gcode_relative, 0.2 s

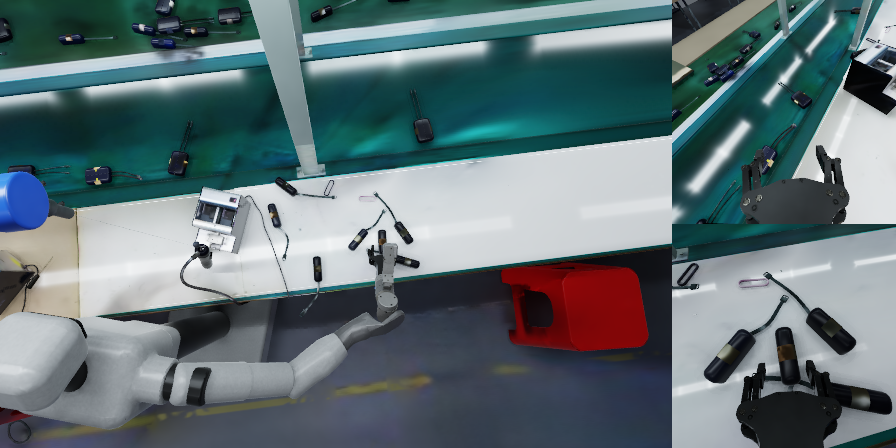R 418 -659 32, 74 8 -67, 11 -99 0, 57. L 393 333 274, 70 -47 -54, -61 -78 -12, 72. Camera 278 -523 1412, 14 2 -99, 16 -99 0

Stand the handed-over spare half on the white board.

T1 G91 G1 X3.9 Y-0.1 Z-10.2 A0.2 B0.1 C0.1 S17.2
